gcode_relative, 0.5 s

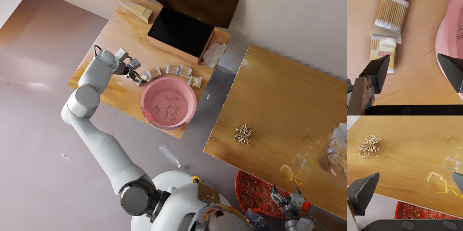R 291 -338 196, 77 21 -60, 27 -96 0, 98. L 503 540 101, 27 -38 -88, -39 -88 26, 68. Camera 109 138 1314, 22 11 -97, 44 -90 -1

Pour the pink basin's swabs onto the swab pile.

T2 G91 G1 X-18.5 Y-23.1 Z18.3 A-12.2 B4.4 C4.4 S60.2
